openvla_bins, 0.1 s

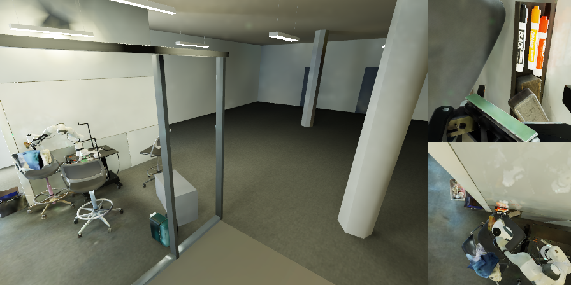R -3040 138 3514, -24 77 59, -72 -54 42, 84. Camera 1611, 0 -94 -35

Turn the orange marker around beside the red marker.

done
